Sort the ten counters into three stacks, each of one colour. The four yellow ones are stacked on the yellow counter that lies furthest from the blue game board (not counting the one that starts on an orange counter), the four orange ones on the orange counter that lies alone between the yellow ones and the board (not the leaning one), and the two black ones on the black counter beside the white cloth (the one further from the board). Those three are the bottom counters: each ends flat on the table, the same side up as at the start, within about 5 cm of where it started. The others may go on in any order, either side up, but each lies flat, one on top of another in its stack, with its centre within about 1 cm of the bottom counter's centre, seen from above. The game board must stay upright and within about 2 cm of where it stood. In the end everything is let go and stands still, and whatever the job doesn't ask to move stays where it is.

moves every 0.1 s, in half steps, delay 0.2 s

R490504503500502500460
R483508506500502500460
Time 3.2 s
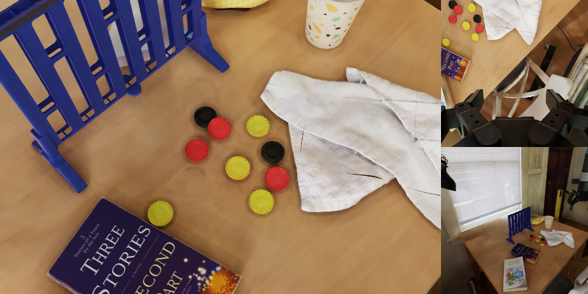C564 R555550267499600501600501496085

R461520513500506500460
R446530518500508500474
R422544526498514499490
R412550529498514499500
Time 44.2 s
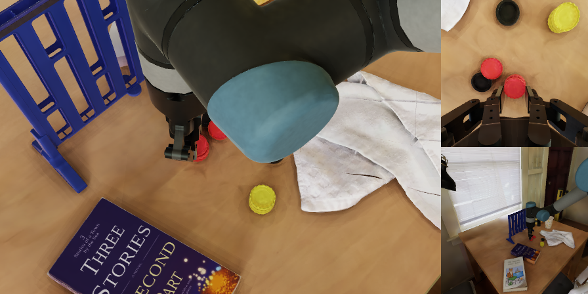C564 R492629313500600500487500401028

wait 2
R500500500500500500514
R500498500500500500514
R500494500500500500514
R500490500500500500508
R506482513500520500500
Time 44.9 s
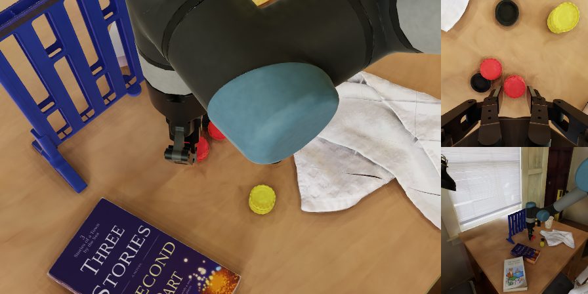C564 R492629313500600500487500401042

R509476527500540500500
R517476551502576501500
R520478565502596501500
R520486561502592501500
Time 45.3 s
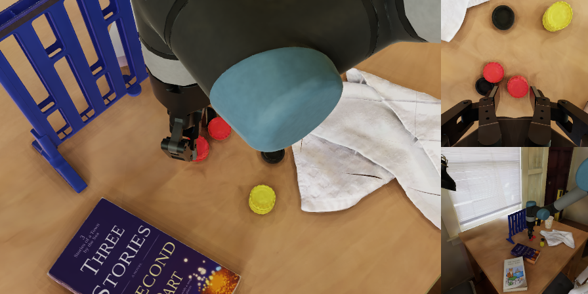C564 R493627316501600499466500406042

R516492549499572502500
R509498527499536502500
R504498517500516500500
R502498505
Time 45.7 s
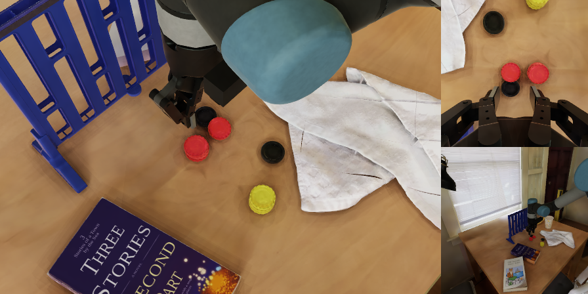C564 R496625325500600500426500433042

R500498504
R501498503
R500498504
hold
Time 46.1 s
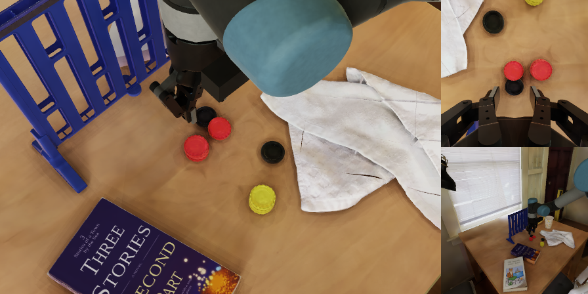C564 R496625326501600500426500433042

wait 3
R500512500
R500524500
R500534500
R501536498
R501530498
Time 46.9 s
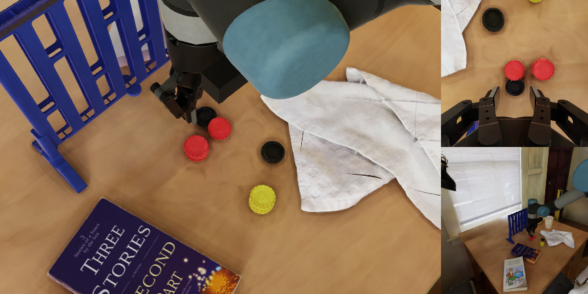C564 R496628326500600500426500433042

R501522496
R501512498
R501508498
R501504498
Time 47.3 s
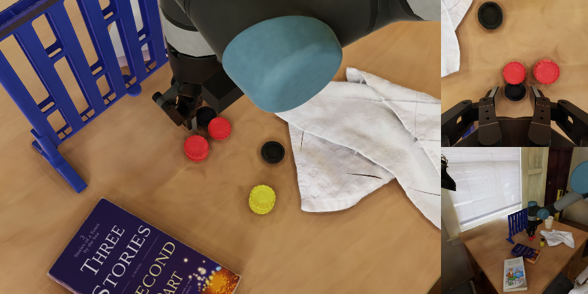C564 R496632326500600500426500433042

hold
hold
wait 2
R501500498500498500460
R501500498500498500460
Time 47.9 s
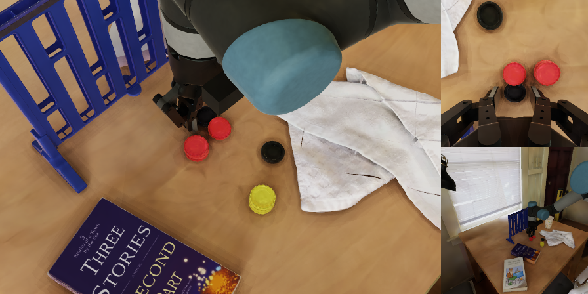C564 R496632326500600500426500433042

R500498500500500500460
R500496500500500500472
R496496505499500502471
R493496508499500502471
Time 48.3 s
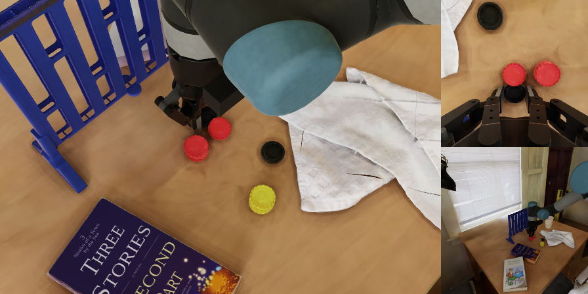C564 R496632326501600500426500433029

R492486510
R495478509
R501466503500494500490
R505458498502490501490
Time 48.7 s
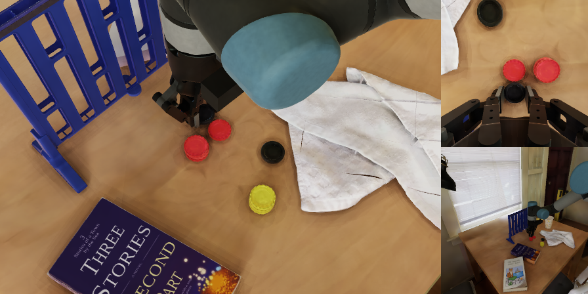C564 R495631327500600499426499433029

R538460478502458501490
R567468459502428501490
R597482441502398501490
R605488437502390501490
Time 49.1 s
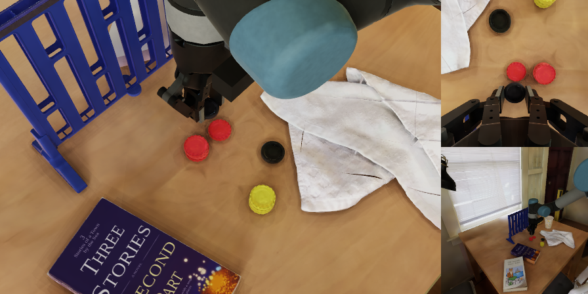C564 R501626323500600499443499418029

R591494447502408501490
R566492461502430501490
R530494484502468501490
R513494494501486498490
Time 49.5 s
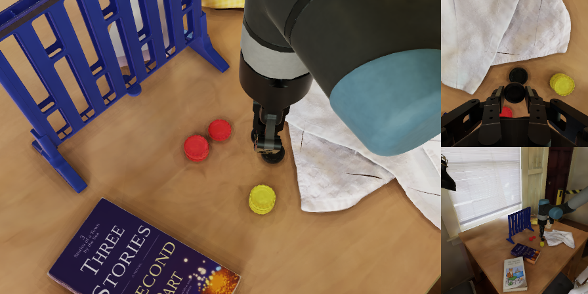C564 R517625313499600499498499400029

R501496503
R501496503
R499496502
R499496502
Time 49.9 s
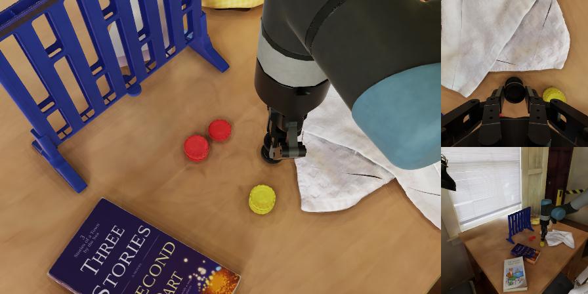C564 R519624312500600499504499400029

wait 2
R499508502
R501518503
R502528501
R503530499
R503526499
R503520499
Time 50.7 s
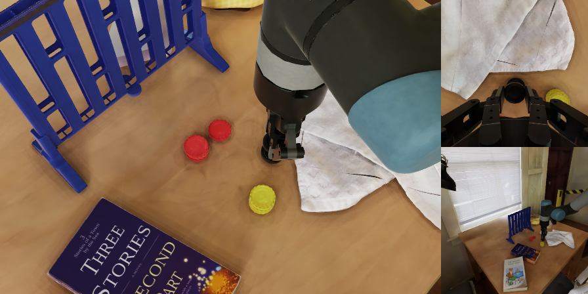C564 R519627312500600500504500400029

R503512497
R503510497
R503508497
R503506497
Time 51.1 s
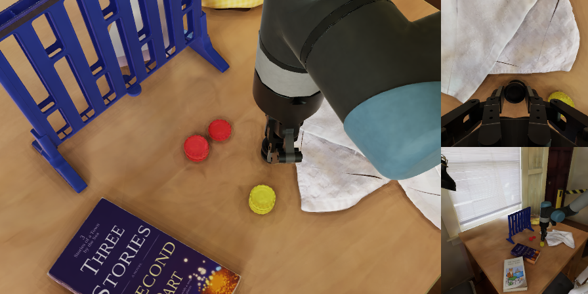C564 R519629313500600500504500400029

R503506497
R503506497
R503504499
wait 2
R500500500500500500514
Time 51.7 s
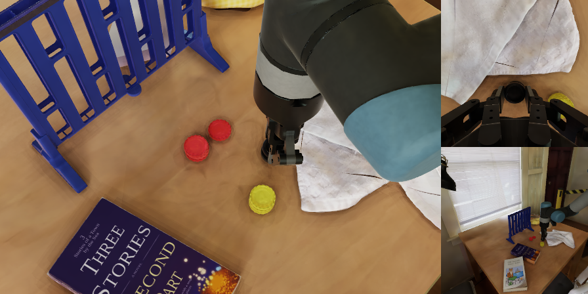C564 R519630312500600500504500400029

R500500500499500502514
R500494500499500502514
R500488500500500500508
R480478507500496500500
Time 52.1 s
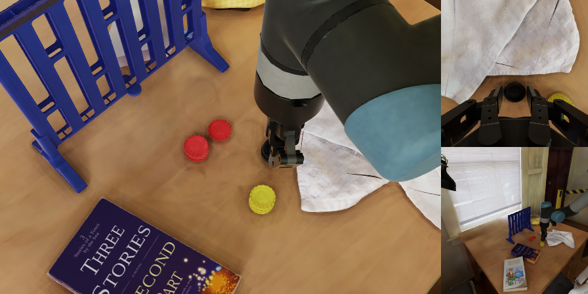C564 R519630312500600499504499400043

R461472517502494501500
R427474534502490501500
R409480542502488501500
R412488541500488500500
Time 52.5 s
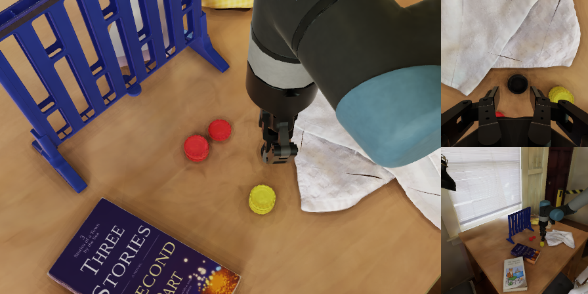C564 R514626315500600500507500400043

R430492531500490500500
R462498515
R481498506
R496498499
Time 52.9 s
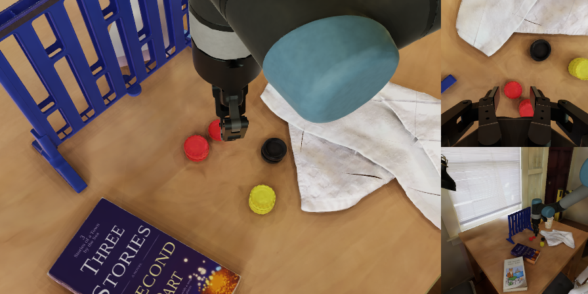C564 R501625321500600500513500401043

R496498499
R496498499
R496498499
R497498501
R497498501
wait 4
R500510500
R501524498
R501534498
R501538496
